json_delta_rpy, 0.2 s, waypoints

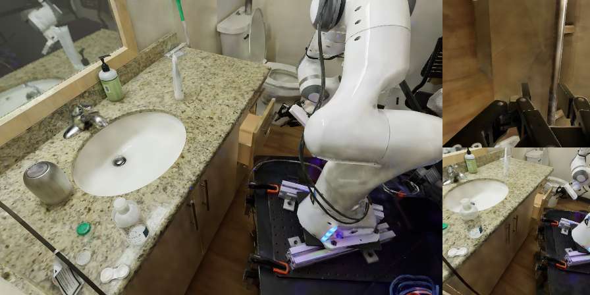R 575 38 -183, 24 55 -80, 31 74 60, 36. Camera -356 276 608, 68 4 -73, 6 -100 0

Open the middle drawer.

{"arm": {"position": {"x": 4.4, "y": 24.9, "z": -0.2}, "rotation": {"roll": -3.8, "pitch": 1.6, "yaw": 0.1}, "grip": 0.30}}
